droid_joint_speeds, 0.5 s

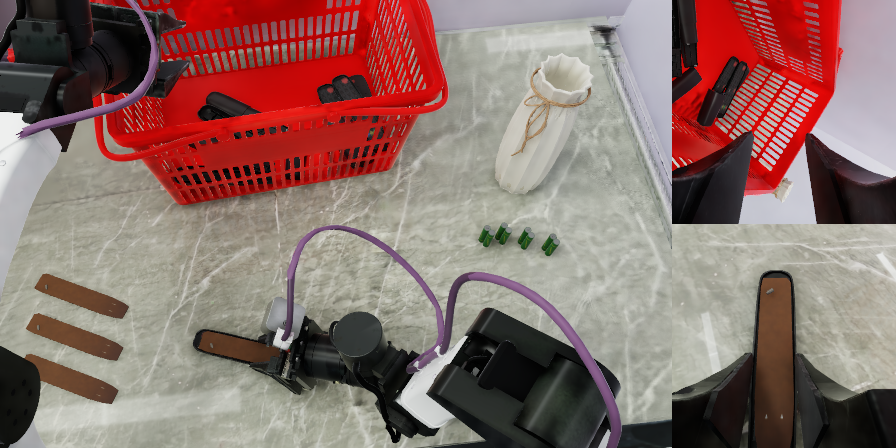R joints 53 123 41 65 -22 -7, 239 105 18, 24 93 -26, 97 -25 1, 35. L joints -6 112 112 -36 4 -87, 543 192 293, 80 -17 -58, 57 -12 81, 46. Camera 14 0 870, 44 0 -90, -1 -100 0

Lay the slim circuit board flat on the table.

[0.00, 0.00, 0.00, 0.00, 0.00, 0.00, 1.00, 0.00, -0.31, -0.22, -0.31, 0.02, 0.00, 0.50]
